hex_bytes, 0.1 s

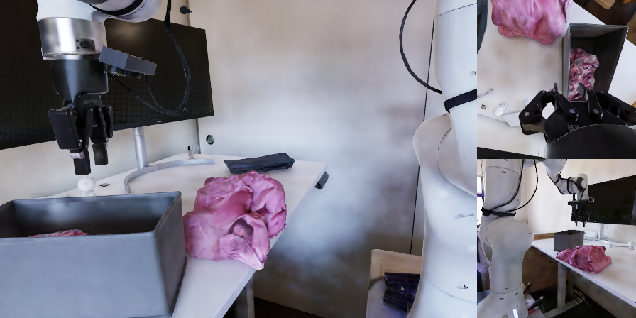R -250 106 464, -2 100 0, -1 0 -100, 55. Camera 291, -1 23 97, 100 4 0

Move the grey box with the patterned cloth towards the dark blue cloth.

7E681A7FF8028007E65FD
